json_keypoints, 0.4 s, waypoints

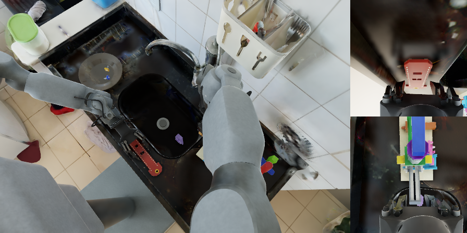R 533 -75 330, 1 -5 -100, -100 -10 0, 41. L 300 47 172, -3 -87 -50, 100 -4 1, 56. Camera 293 -157 1080, 23 25 -94, 73 -68 0
{"right": {"points": [532.1, -68.4, 449.4, 563.2, -71.8, 329.6, 502.4, -77.8, 329.5]}, "left": {"points": [303.1, 150.6, 231.7, 337.7, 45.3, 172.0, 261.4, 48.2, 171.5]}}

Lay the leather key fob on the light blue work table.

{"right": {"points": [532.2, -68.6, 449.3, 563.8, -72.0, 329.5, 501.9, -78.1, 329.5]}, "left": {"points": [300.6, 149.2, 231.3, 333.4, 44.1, 171.3, 260.7, 46.8, 171.1]}}
